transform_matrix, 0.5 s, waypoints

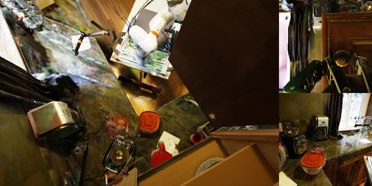R 206 275 596, 66 -63 -40, 69 72 0, 31. Camera 650 207 1396, -21 -8 -97, -34 94 0
matrix: -0.285 0.691 0.665 0.206 0.275 0.723 -0.634 0.275 -0.918 0.002 -0.396 0.596; gripper: 0.031

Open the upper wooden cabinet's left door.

matrix: -0.270 0.737 0.620 0.189 0.285 0.676 -0.680 0.295 -0.920 -0.007 -0.392 0.601; gripper: 0.000
